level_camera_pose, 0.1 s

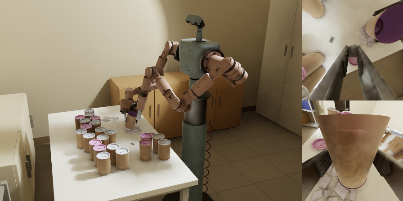R -138 818 1841, 9 37 -92, -96 -23 -19, 70. L -81 758 1749, -21 98 8, 9 -6 99, 15. Camera 905, 0 34 94, 100 0 0
R465705710509537408404477481070 L480689687479598508509494599015

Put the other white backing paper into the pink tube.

R465705711509537408404478481060 L476686697471595515534496594008
